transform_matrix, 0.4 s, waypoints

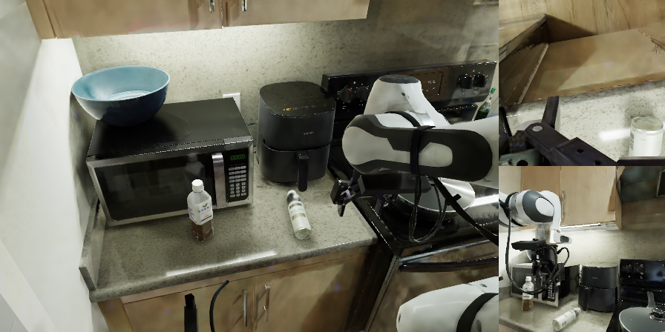R 325 18 193, 0 1 -100, 15 99 1, 88. Camera -192 411 770, 79 -18 -59, -22 -97 0
matrix: -0.989 0.150 0.004 0.325 0.150 0.989 0.010 0.018 -0.002 0.011 -1.000 0.193; gripper: 0.088

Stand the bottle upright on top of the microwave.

matrix: -0.965 0.094 0.246 0.398 0.096 0.995 -0.003 0.186 -0.245 0.020 -0.969 0.205
